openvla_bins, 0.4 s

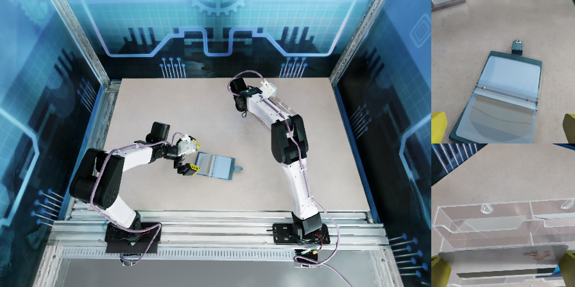R 226 -181 1077, 67 -17 72, 59 71 -39, 85. L -71 55 967, 86 20 46, 7 86 -50, 93. Camera 953, -1 -50 -87

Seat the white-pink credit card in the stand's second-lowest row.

127 123 134 133 139 125 202 128 128 128 128 128 128 254
